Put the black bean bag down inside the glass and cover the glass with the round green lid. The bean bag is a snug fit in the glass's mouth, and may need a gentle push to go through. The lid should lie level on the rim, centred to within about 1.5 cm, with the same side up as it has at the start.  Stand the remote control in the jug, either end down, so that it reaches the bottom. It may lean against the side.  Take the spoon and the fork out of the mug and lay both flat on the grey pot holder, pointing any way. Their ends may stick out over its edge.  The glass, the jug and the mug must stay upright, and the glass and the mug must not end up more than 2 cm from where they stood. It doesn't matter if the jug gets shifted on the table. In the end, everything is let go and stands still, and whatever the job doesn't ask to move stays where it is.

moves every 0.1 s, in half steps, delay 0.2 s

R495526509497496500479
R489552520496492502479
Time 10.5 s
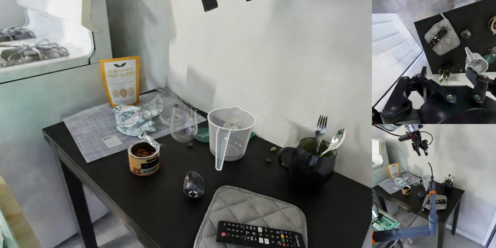C531 R520515340533594490453526584088e388451296

R480592538491482505481
R474620551486476504492
R468638562481468505500
R466646565478464505500
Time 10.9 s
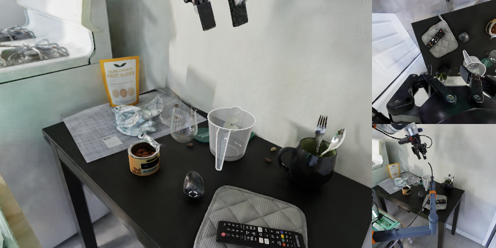C531 R516525345531595489448526581067e390450298

R464646566477460507500
R466646565475460508500
R470646563475458508500
R473648563475458508500
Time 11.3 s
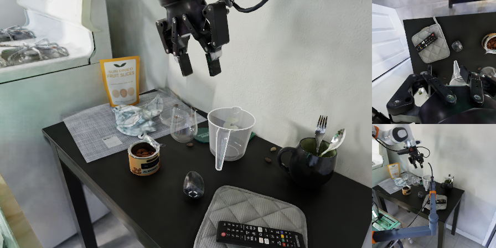C531 R510548355529594484433532567067e397449302

R478654556477458510500
R483658553477460510500
R494660539480462509500
R505662529481466508500
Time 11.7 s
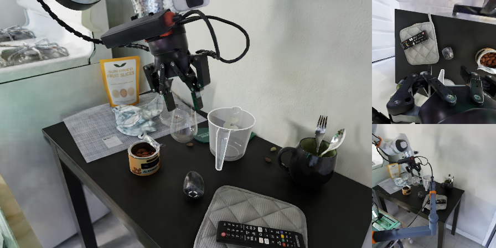C531 R504571364527594478418534546067e410448312

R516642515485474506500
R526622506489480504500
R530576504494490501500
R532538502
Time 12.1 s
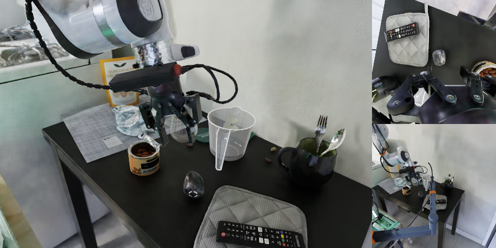C531 R502591366526593474411534530067e423450322

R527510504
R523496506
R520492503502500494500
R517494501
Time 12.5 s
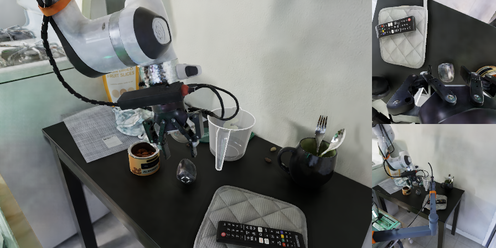C531 R504599366525593473409533526067e431452327

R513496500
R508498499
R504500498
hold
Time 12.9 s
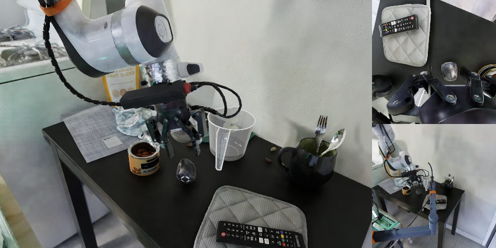C531 R506598366528592473410534527067e431452327

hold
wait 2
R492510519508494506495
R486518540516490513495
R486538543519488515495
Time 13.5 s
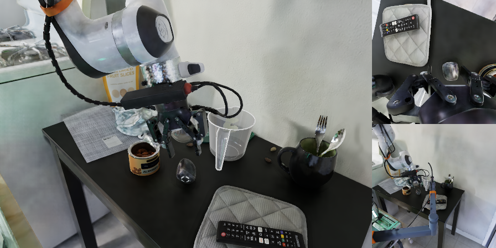C531 R506598367528593475410535527066e432453327

R487556538517488517500
R494570521512490514500
R502578507506494512500
R510572500501494508500
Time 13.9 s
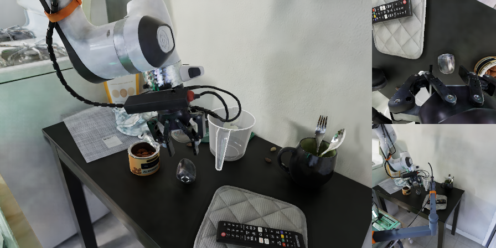C531 R505604373525596484407528525062e436455329

R517562498499494504500
R516540500
R510522503
R506508505500500500460
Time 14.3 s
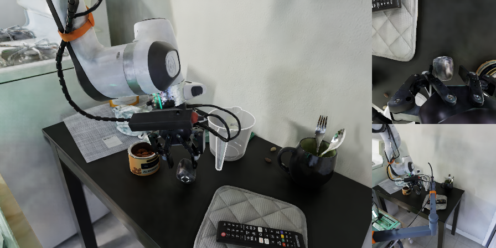C531 R505613372521597486406524524062e443458332

R505500507500500500460
R503498505500500500460
R502498504500500500460
R500498503500500500460
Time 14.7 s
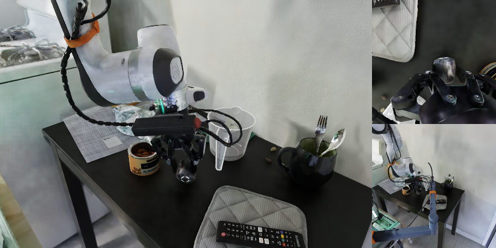C531 R506614372521597486406524524040e445460333

R499500502500500500467
R497500500500500500467
R497500500500500500467
hold
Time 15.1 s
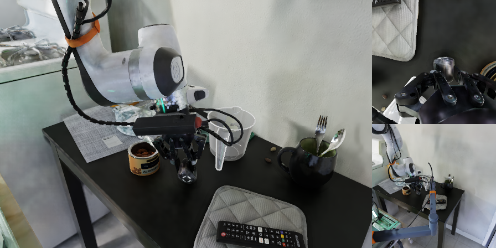C531 R507614372522597486406524524033e444459333

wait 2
R497474503
R498448506502502501490
R496410527503506505490
R493380543505506509490
R491364562506506512490
R492364573507508513490
R491378585509508515490
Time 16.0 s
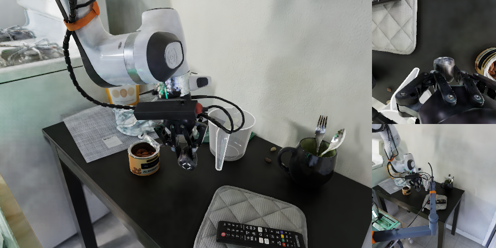C531 R507605379519598489407521529033e440457331

R490392592509508518490
R490410605509508518490
R490422615509508520490
R489436625509508520490
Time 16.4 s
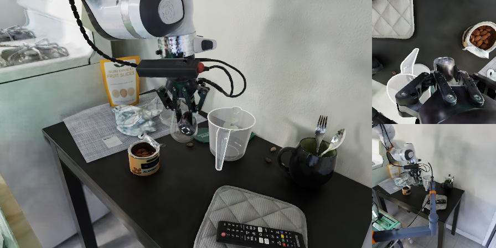C531 R506587393513599493408515536033e432453329

R490452633509508520490
R492472625506506518490
R494488613505506517490
R495498576503506513490
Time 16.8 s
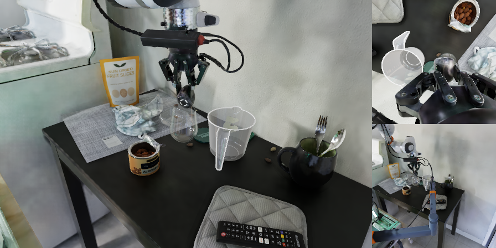C531 R505577410507600498409507541032e433454332

R496502546501504511490
R497500520501504508490
R495496509501502508490
R493492505499502507490
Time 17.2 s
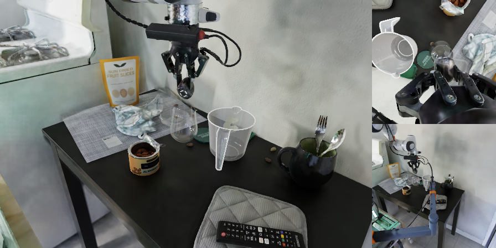C531 R505577422504600500409503542032e437457337

R492490504499502507490
R495492503
R496496502
hold
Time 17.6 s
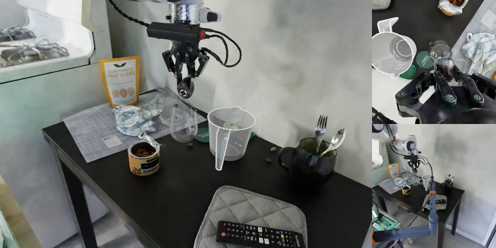C531 R505576422501600500410501543032e438458338

hold
hold
hold
hold
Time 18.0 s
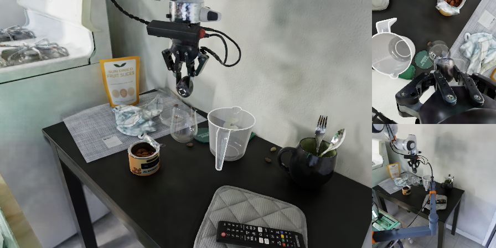C531 R504576422500600500410500544032e438458337

hold
hold
R498514490
R495530481
R493546477
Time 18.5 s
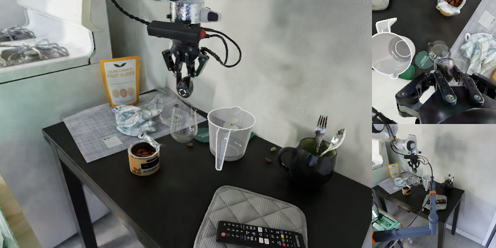C531 R504576422500600500410500543032e438458338

R493556477
R495560483
R497560487
R502558491
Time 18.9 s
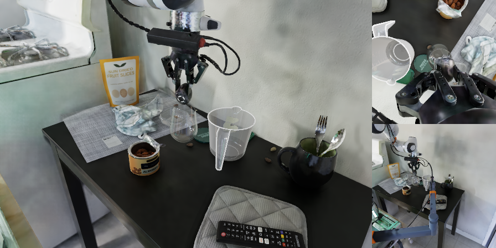C531 R503583420498600499410499544032e440459338

R503558493502500494490
R506554492502500494490
R508554491501500493490
R509550492501498493490
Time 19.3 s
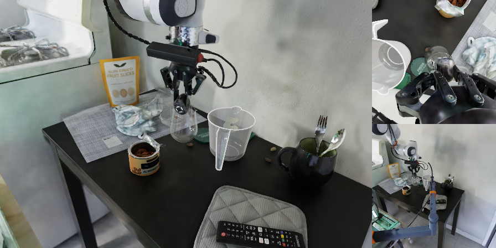C531 R502591420497600500410497544032e443461340

R508550493499498492490
R508550493499498492490
R509554495499498492490
R508540496499498492490
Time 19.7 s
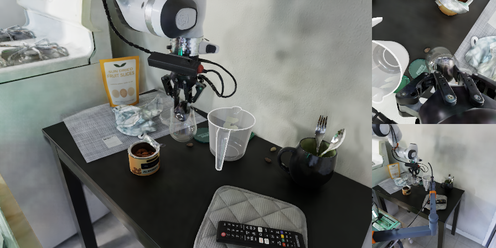C531 R503596420497600500410497544032e446464342

R507526495499498492490
R507512495499500492490
R508504496498500490490
R508502496498500490514
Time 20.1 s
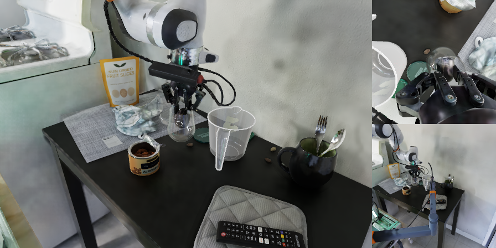C531 R503601420496600501410496544031e448466343

R508502496498500490505
R505502497499502492505
R501502496
R499500494
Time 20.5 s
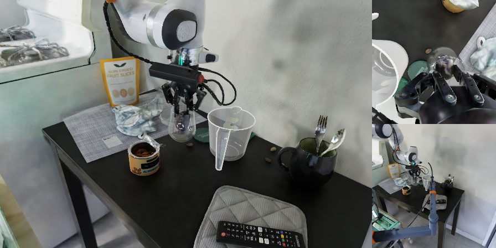C531 R504601420499600500410499543036e448466343

R498500493
R498498493
R498496496
R498494496
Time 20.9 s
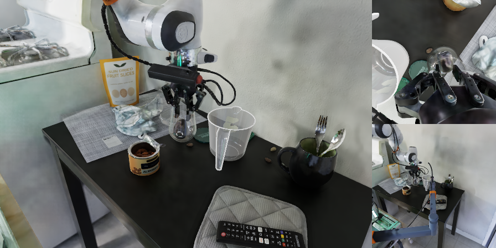C531 R504602420500600500410500544036e447466344

R498494496
R498496499
R498498499
hold
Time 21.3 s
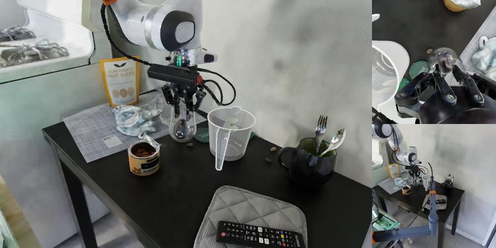C531 R504602419501600500410501544036e447465344

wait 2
R500480500
R500462500
R498444499
R495432496
R506424489
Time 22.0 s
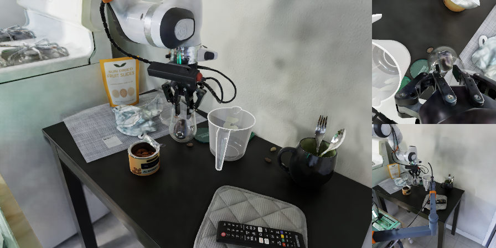C531 R505598419502600500410502544036e445464342

R517422485497498503500
R548442472496498499500
R577462462493498492500
R594492457490496490500
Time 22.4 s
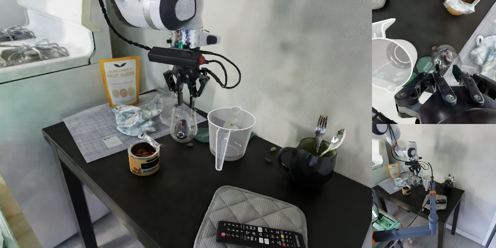C531 R507589418504600499410504544036e442461340

R599516457489496488500
R575546473492496494500
R553572491495496496500
R536582506
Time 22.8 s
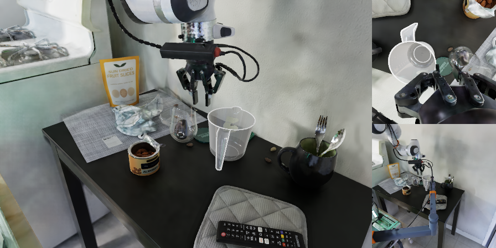C531 R519585410511599495411512545036e442460338

R527582514
R523558516
R521536519
R519518518502500501464
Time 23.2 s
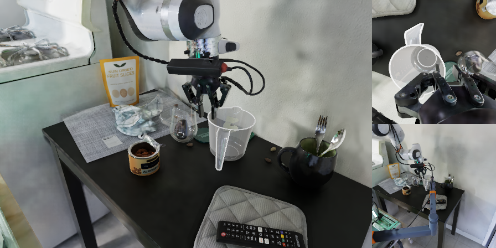C531 R522595407512599494411514543036e446463340

R517510517502500501464
R516510515502500501467
R514510514502500501477
R511512512502500501486
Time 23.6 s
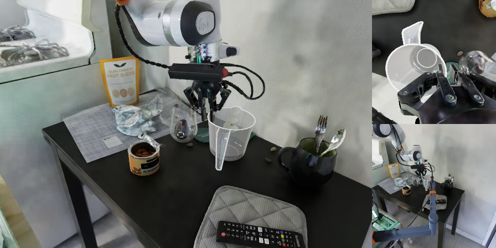C531 R523596408513599494411514543019e448465341

R508512509499500502495
R503512505499498502495
R500512503499498502495
R497512500
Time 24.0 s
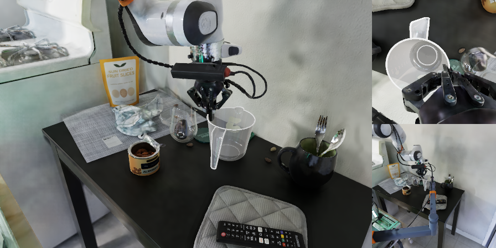C531 R525596409513599495411514543006e449465342

R496512499
R496512499
R494512498
R494512498
R494512498
R494510498
R494512498
R494512498
R503494490500508503495
R509478482499518504495
R524478468501534506495
R534478458503546505495
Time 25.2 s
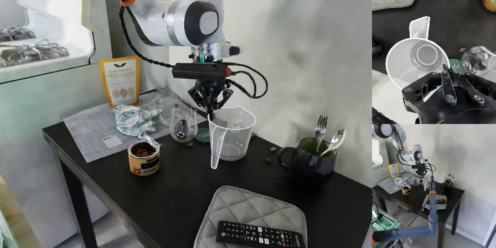C531 R525596409513599495412514544006e449466342

R539480455505552507495
R539482455507554508495
R528490466505546507495
R519496477503536505495
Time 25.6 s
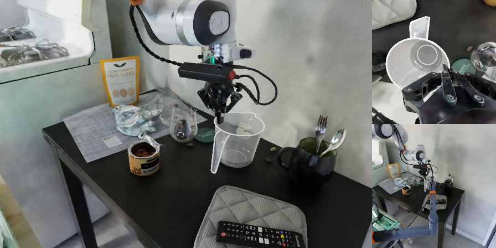C531 R532596402510599493424512564006e451466340

R506504489503524505495
R495514496503516505495
R491514495502510504495
R490514497502508504495
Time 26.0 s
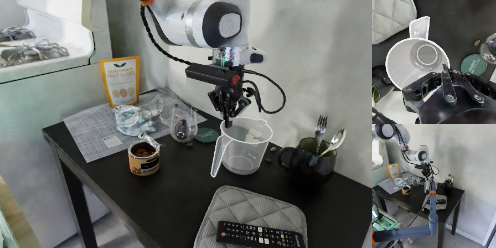C531 R536596400509599493433511573006e453467340

R488514496502506504495
R488514496502506504495
R488512496502506504525
R488512496502506504525
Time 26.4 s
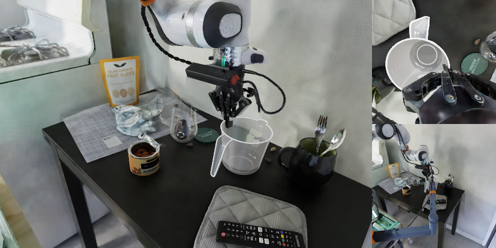C531 R536596400509599493434511574006e453468340

R488512496502506504523
R493502499503504503514
R497488503503502500505
R499480504
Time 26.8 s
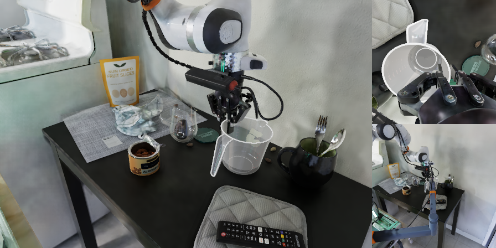C531 R535600398506600493436509576030e454469341

R499480502
R497482500
R497488497
R495494496
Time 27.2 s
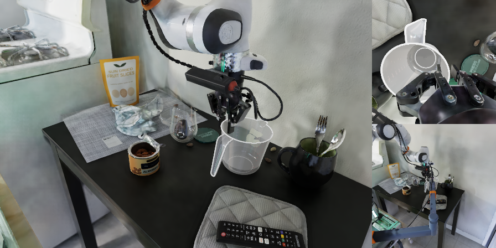C531 R535598400507600494436509576030e454468341

R494500495
R492502494
R494502495
R495500496
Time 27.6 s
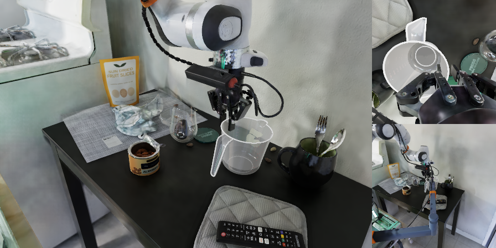C531 R535597400507600494436509576030e453468340

hold
hold
hold
hold
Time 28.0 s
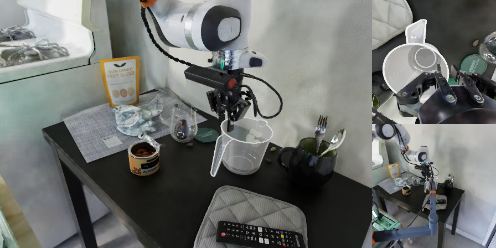C531 R535597399507600494436509576030e452467340

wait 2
R500482500
R499460502
R497442503
R495430506
R493430531502502501540
R493436553502504501540
R488460588505522504540
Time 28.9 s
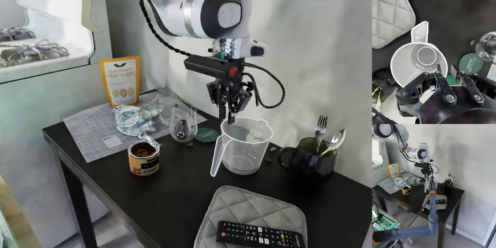C531 R534590399507600493436509576031e450465339

R488484614508540506540
R488516626509556508537
R494544631511562509528
R504584606507552508518
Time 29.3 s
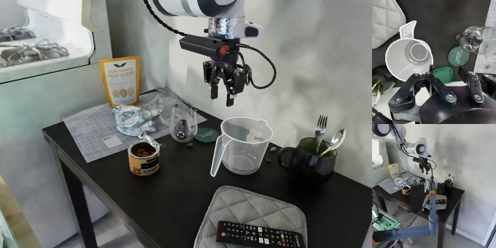C531 R530582410505600496443506582065e447464340

R513612580505540507509
R520632549502526504500
R526640534503518500500
R527632524503512500500
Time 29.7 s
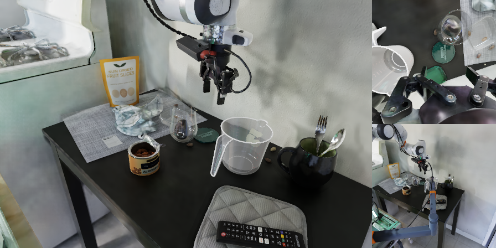C531 R527590423500600498462502593088e451470348

R526622521503510497500
R526584521503508497500
R524550522503508497500
R524524522503508497500
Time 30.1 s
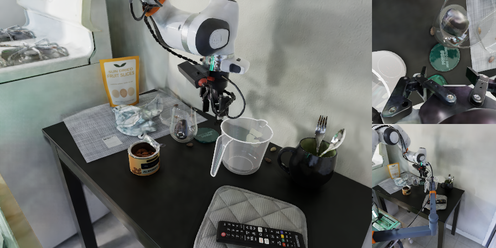C531 R527608423498600498465501594088e457479352

R522512520502508494500
R519510518501508496500
R516514515501508496500
R516514513501506496500
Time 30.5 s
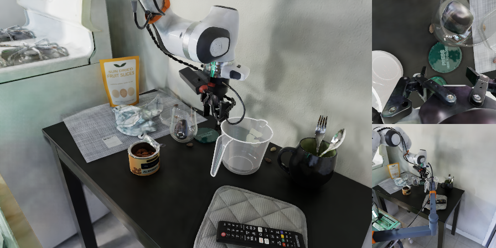C531 R528611424499600499466501594088e458481354

R512514507
R510510503
R506504499
R504500498
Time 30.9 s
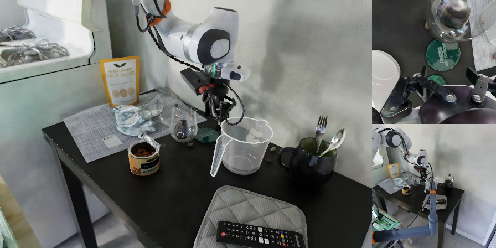C531 R529613426500600500469500595088e459483355

R501496498
R500496497
R498496496
R497498497
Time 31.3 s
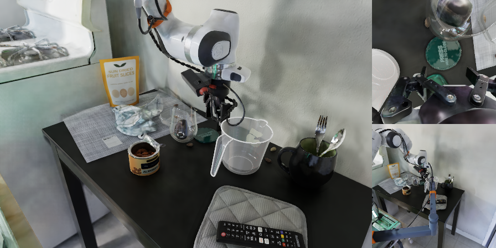C531 R530613427501600500469501595088e459484355

R497498497
R497498497
R497498497
R497498497
R497498497
R497514497
R497530495
R497544495
R498554496
R501552498
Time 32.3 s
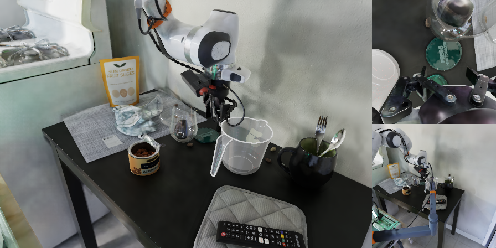C531 R530614426501600499469501595088e459484355

R503548500
R504532501
R505520504
R506510505
